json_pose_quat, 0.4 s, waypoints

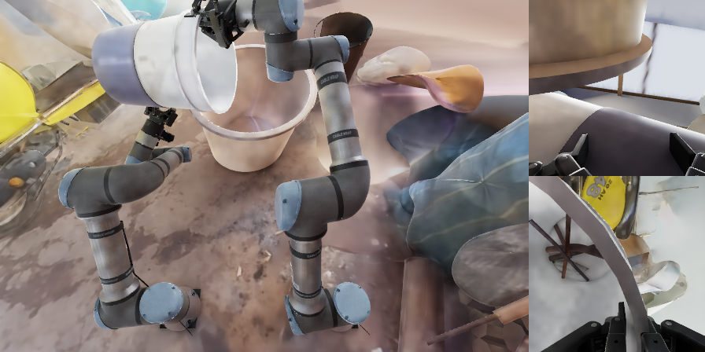R 660 171 759, 37 92 -16, 3 17 99, 9. L 719 361 446, 74 -46 50, 55 83 -5, 88. Camera -88 -49 1058, 56 2 -83, 0 -100 -2
{"right": {"position": [0.660, 0.171, 0.759], "rotation": [0.134, 0.130, 0.752, 0.632], "gripper": 0.009}, "left": {"position": [0.719, 0.361, 0.446], "rotation": [0.825, 0.126, 0.485, -0.261], "gripper": 0.088}}

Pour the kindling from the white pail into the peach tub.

{"right": {"position": [0.723, 0.095, 0.739], "rotation": [0.151, 0.148, 0.663, 0.719], "gripper": 0.000}, "left": {"position": [0.809, 0.359, 0.489], "rotation": [0.806, 0.241, 0.501, -0.202]}}
